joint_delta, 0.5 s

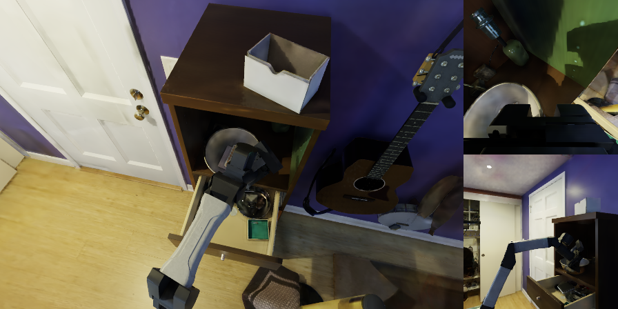R joints -15 115 122 -46 8 31, 517 -140 267, 72 -33 -61, -62 -72 -33, 10. Camera 106 -167 981, 54 12 -83, 22 -98 0

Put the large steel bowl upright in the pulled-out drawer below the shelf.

R458498597401385417490
